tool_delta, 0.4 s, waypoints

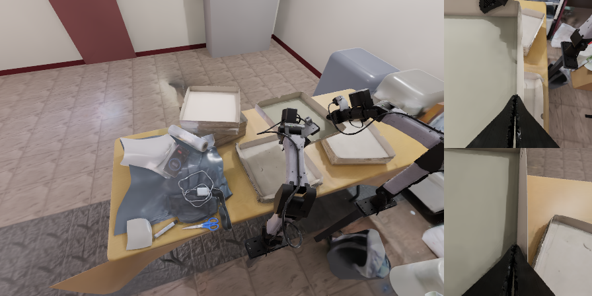R 579 684 759, -32 72 62, 90 3 43, 3. L 372 649 551, 69 65 32, 42 0 -91, 3. Camera 950, 0 78 62, 100 0 0

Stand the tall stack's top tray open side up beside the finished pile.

R501505501497500497497 L498500501500500498541
